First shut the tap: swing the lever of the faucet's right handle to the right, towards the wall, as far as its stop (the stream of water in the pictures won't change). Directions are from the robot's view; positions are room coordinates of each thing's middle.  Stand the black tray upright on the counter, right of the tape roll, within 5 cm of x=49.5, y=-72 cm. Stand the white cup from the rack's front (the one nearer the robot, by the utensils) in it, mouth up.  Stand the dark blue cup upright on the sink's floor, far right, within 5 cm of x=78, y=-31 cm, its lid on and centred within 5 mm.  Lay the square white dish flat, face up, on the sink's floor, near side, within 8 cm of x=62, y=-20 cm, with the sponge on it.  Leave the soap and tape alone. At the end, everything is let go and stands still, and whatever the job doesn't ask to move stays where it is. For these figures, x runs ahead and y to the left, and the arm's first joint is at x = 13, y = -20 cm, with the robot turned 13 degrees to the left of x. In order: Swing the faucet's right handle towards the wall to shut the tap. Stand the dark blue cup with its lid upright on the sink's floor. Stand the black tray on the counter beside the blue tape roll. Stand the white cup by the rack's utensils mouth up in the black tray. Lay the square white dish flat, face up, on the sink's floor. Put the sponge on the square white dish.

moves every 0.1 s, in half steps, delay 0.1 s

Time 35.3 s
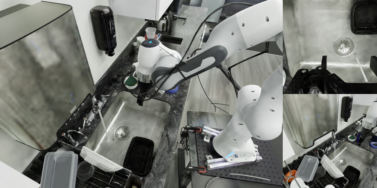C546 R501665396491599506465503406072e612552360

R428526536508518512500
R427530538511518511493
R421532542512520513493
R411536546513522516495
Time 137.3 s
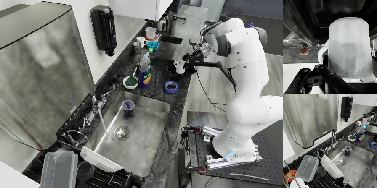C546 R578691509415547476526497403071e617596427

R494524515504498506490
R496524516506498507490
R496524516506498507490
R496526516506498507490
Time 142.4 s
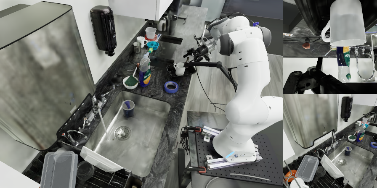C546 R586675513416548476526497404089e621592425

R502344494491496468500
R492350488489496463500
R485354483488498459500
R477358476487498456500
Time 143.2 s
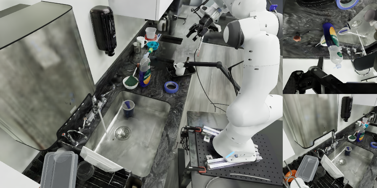C546 R579629505438572468522477405078e615573409

R429408424492504456494
R434432422491502462489
R440452424491502468494
R450468426491502473495
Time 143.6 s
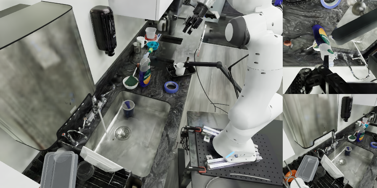C546 R568616493454582466516470406065e611566400

R469486449495504481500
R468492444494502483495
R464494440494502483495
R455492430493502480500
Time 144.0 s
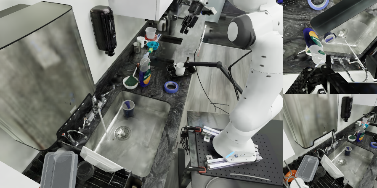C546 R562613484461584463512464407060e609563394

R460494443494500483500
R455496439495500485495
R452498436495500485495
R447502429496502483500
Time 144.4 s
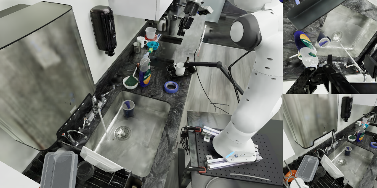C546 R556612474468585459509460409055e608560389

R456502444497500486500
R451504444499502487500
R447508444500502489500
R440510439501502487500
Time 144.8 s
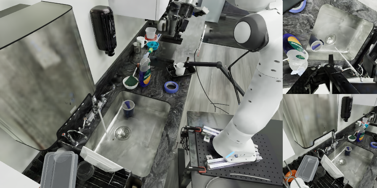C546 R549612464474586456507456411055e608558384

R449510454502502490500
R445512454504502491494
R443514454504504491494
R435516446504504489500
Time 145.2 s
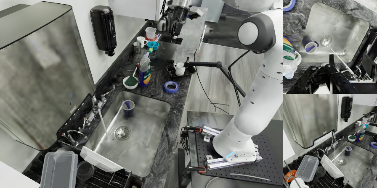C546 R541614455478586454504454412049e608557380

R445512459506504491500
R442514457507504492500
R440514457507504492500
R433516452507504492500
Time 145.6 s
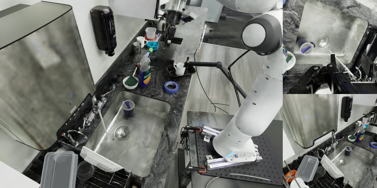C546 R533616446481587454501453412049e608556377

R444514463507504494500
R440516461507504494500
R436518461507504494500
R427520456507504492500
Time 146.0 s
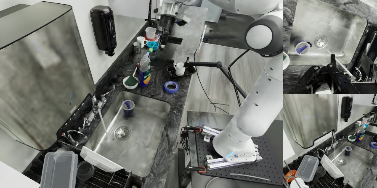C546 R525618438484587454499453412049e607555375

R441516465509504495500
R437516464509504495500
R435518463509504495500
R426520458509506495500
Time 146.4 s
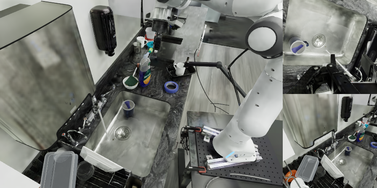C546 R516620431486588455497454411049e606555373

R437516468508504497500
R434518465510504497500
R432520466510504497500
R424522459510506496500
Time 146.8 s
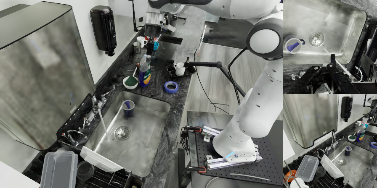C546 R507623423487589457495456410049e604555371

R436518470508504497500
R434522467510504497500
R429524467510506497500
R421528460510506497500
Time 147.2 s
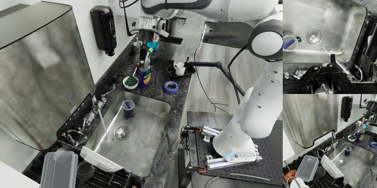C546 R499625415488590459493458410049e603555370

R433524469510504497500
R430526465510504497500
R429526463509506499500
R421528455509506499500
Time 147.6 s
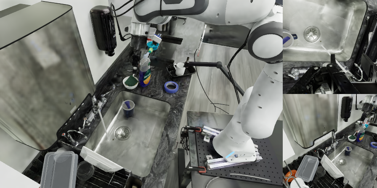C546 R491628407488591461491460409049e600556369

R434524465509506499500
R434524461509506499500
R433526458508506501500
R428528448510506502500
